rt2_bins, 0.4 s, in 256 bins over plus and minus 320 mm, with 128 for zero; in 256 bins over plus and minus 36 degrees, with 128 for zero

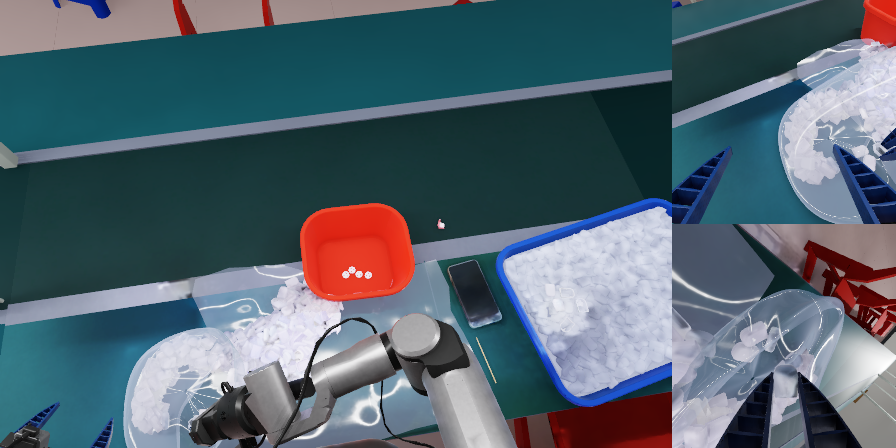R 219 241 82, 0 64 -77, -51 66 55, 21. L 251 418 207, 76 -31 -57, -40 -92 -4, 102. Camera 142 -36 1115, 42 -7 -90, -16 -99 0

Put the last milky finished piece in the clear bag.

0 128 128 128 128 128 129 164 128 128 128 128 128 128 0
